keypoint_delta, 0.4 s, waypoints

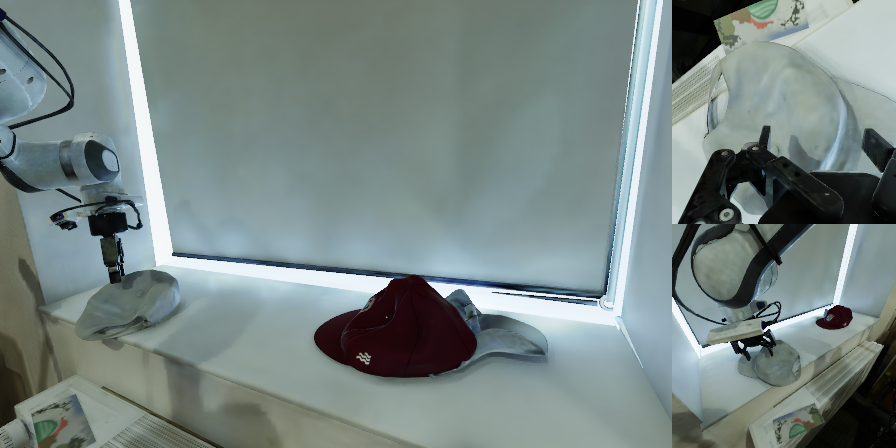R -536 271 746, 9 98 -19, -48 21 85, 87. Camera 339, -1 21 98, 100 5 0

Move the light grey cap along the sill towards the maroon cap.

R501513494499503504499500505
